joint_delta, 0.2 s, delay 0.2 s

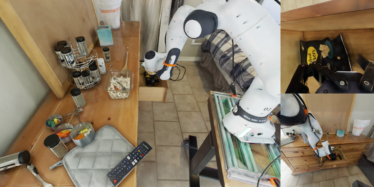R joints -22 56 -16 -103 -41 164 0, 494 -420 -217, -8 -42 -90, -18 90 -40, 88. Camera 387 509 507, 17 -71 -69, -97 -24 0

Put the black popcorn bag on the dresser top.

R483534514550511470479501
